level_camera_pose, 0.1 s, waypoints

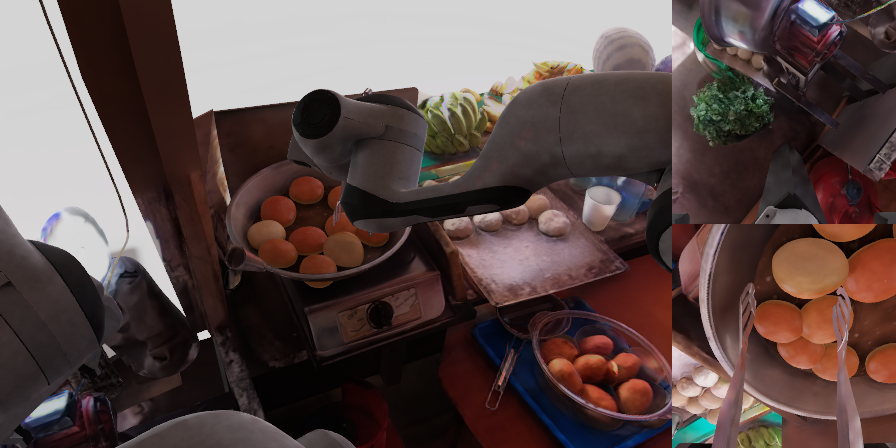R 40 627 820, 23 78 58, -94 2 35, 58. L -307 576 342, 1 100 0, 50 0 87, 78. Camera 983, 0 67 74, 100 0 0
R510657455523578558406502535058 L423644335501600500550500587078

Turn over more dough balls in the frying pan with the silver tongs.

R509656461515588546405500532057 L423644335500600500550500587078
